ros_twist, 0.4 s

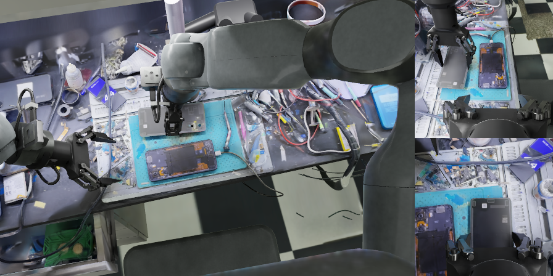R 499 23 17, 5 21 -98, 100 -6 4, 75. L 391 142 95, 1 -62 -78, -100 -2 0, 89. Camera 114 -9 958, 32 -6 -94, -17 -98 0

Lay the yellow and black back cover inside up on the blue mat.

right_twist: {linear: {x: 0.000, y: 0.000, z: -0.001}, angular: {x: 0.00, y: 0.00, z: 0.00}}
right_gripper: {position: 0.064}
left_twist: {linear: {x: 0.000, y: 0.000, z: 0.000}, angular: {x: 0.00, y: 0.00, z: 0.00}}
left_gripper: {position: 0.089}
